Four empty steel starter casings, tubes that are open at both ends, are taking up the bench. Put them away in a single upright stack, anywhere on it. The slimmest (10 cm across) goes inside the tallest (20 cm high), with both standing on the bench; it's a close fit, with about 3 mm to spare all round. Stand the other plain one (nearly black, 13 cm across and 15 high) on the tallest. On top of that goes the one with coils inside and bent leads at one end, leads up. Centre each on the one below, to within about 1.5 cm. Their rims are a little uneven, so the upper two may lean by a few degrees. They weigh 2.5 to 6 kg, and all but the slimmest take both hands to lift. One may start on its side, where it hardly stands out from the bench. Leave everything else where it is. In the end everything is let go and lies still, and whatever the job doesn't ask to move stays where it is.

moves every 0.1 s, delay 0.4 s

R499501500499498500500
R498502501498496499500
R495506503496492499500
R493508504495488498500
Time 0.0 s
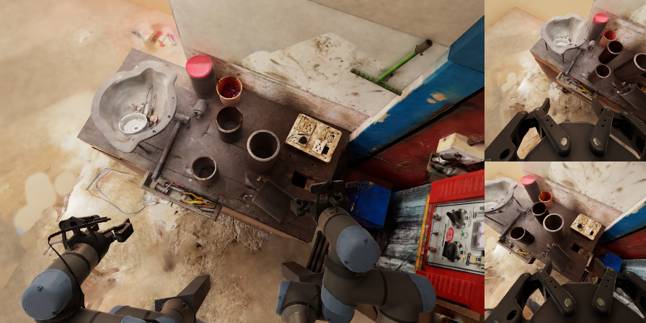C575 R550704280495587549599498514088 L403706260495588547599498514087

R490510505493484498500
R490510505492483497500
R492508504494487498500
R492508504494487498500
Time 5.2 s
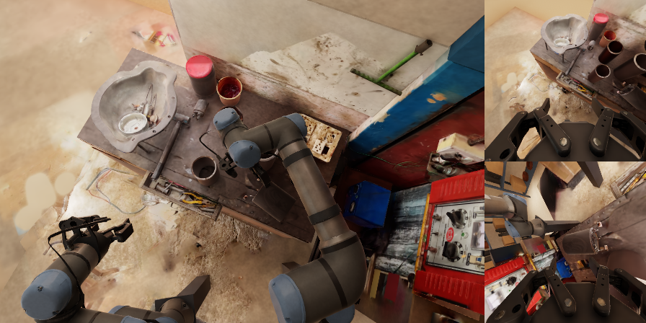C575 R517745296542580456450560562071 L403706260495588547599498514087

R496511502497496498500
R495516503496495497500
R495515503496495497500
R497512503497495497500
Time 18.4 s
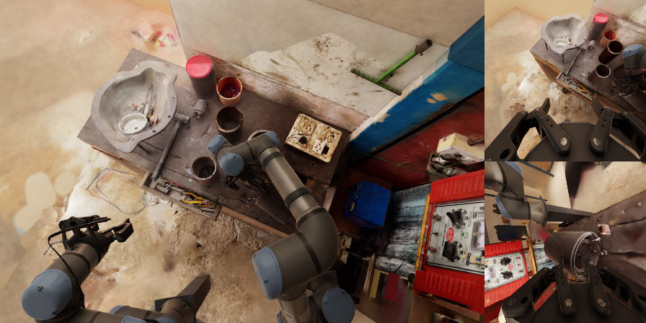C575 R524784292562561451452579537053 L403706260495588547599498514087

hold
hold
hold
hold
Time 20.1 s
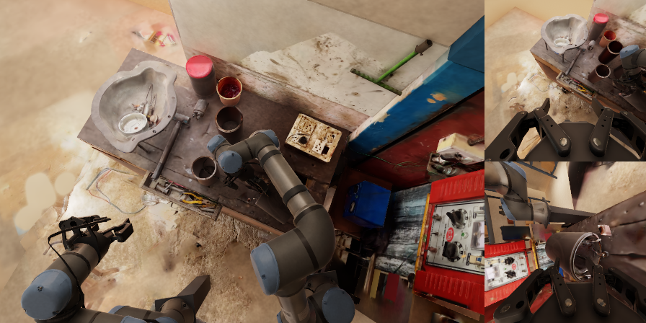C575 R524784291564556447456583534058 L403706260495588547599498514087

R502500499496502496500
R502499499495502496500
R503499498494502494500
R503499498494502494500
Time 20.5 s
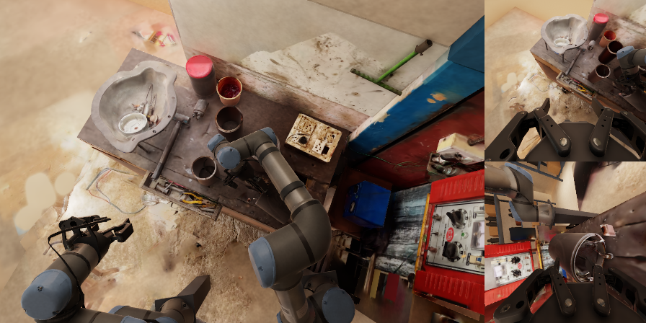C575 R525784290565550443461587531058 L403706260495588547599498514087

R503500498494502494500
R502499499496501496500
R503499499492502492488
R502498499489503487488
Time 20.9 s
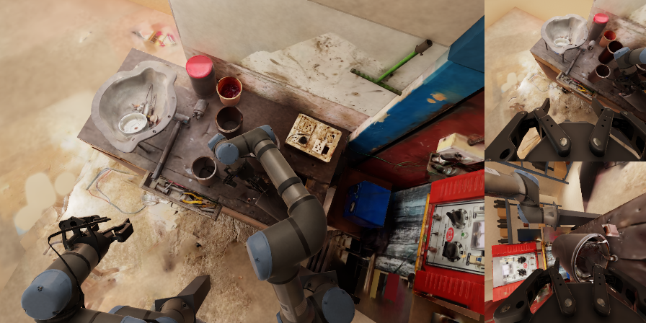C575 R525784290567542439467591526058 L403706260495588547599498514087

R502499499491503489489
R501499499496501495500
hold
hold
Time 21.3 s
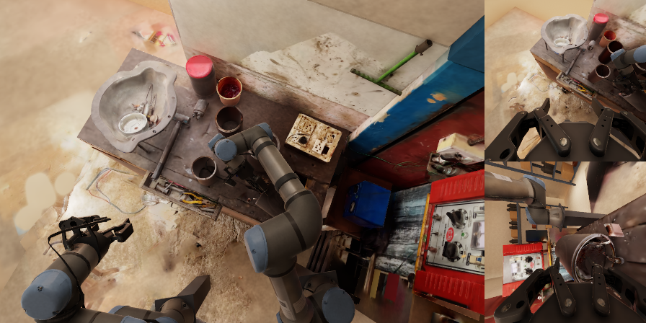C575 R526783289569528433477596517046 L403706260495588547599498514087

hold
hold
R500500500500500500486
R500500500500500500486
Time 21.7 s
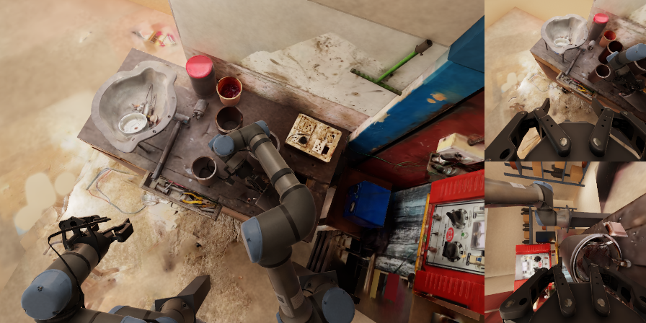C575 R526783289569523432481597514046 L403706260495588547599498514087

R500500500500500500487
hold
hold
hold
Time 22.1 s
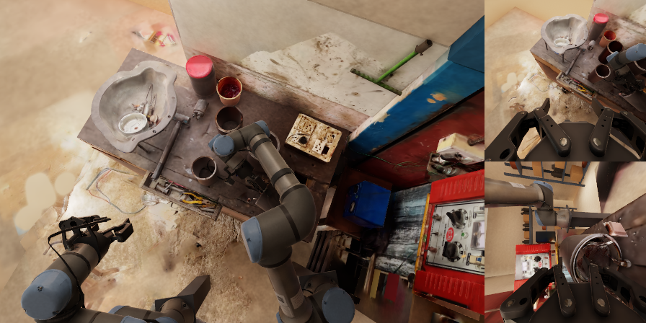C575 R526783289569523432481597514032 L403706260495588547599498514087

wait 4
R500500500500500500468
R500500500500500500468
R500500500500500500470
R500500500500500500473
R500500500500500500473
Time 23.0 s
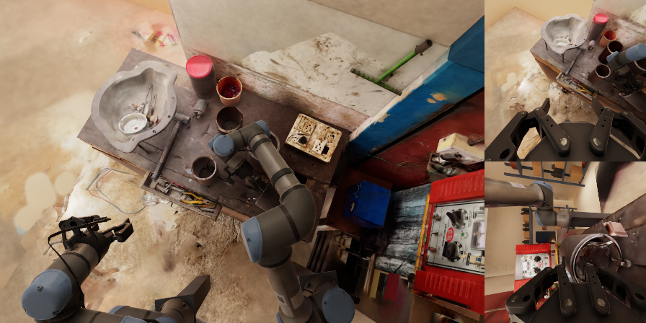C575 R526783289569523432481597514030 L403706260495588547599498514087

R500500500500500500473
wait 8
R501499500
R502498500
R502497500
R502497499501500501490
R502497499
R502496499
R502497500501500501490
R502496500
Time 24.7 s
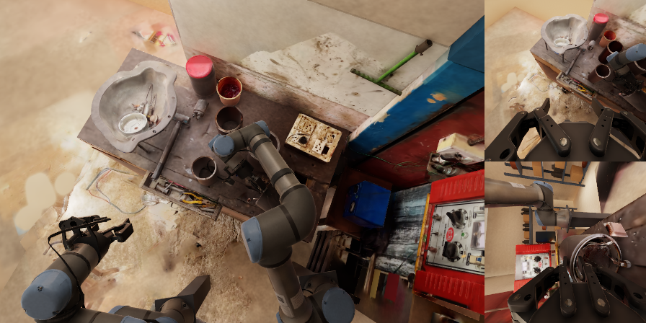C575 R526783289569523432481597514027 L403706260495588547599498514087

R503496499501500502490
R502496499
R503496499501500502490
R502497500
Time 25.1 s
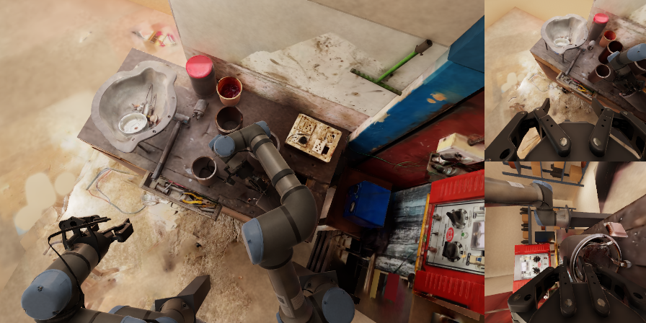C575 R527783289569525432480597515027 L403706260495588547599498514087

R502496500501500502490
R501497500
R501497500
R501498500
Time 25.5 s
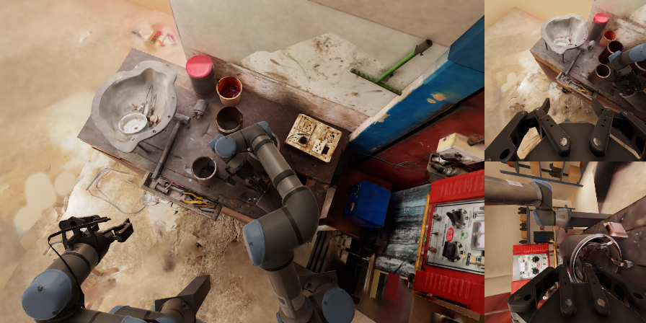C575 R527782288569527433478596516027 L403706260495588547599498514087

R501498500
R501498500
hold
hold
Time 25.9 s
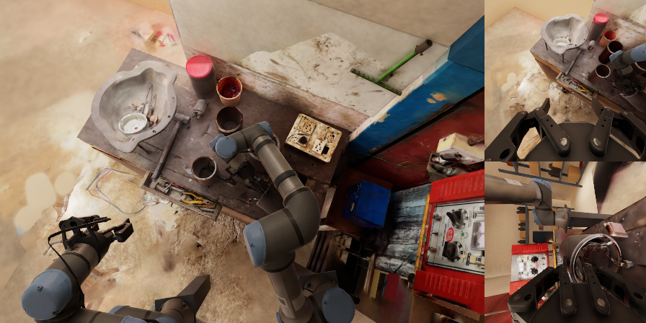C575 R528782288568528433477596517027 L403706260495588547599498514087

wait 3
R501498499
R501498499501500501490
R501497499
R502497499502500502490
R502497499
R502497498502500502490
R502498499
R503498498501500502490
R503498498501500502490
